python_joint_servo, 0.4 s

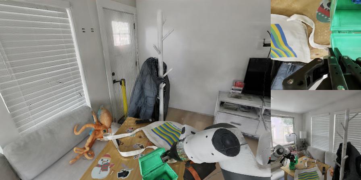R joints -3 -42 36 -163 -22 147 76, 403 126 112, 57 -33 -75, 50 87 0, 6. Camera 262 575 629, 50 -79 -37, -86 -51 -6
arm.servo_j([-0.057, -0.729, 0.622, -2.841, -0.378, 2.573, 1.326])
arm.gripper.move(0.006)

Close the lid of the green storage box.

arm.servo_j([-0.186, -1.043, 1.053, -3.014, -0.521, 2.721, 1.733])
arm.gripper.move(0.000)
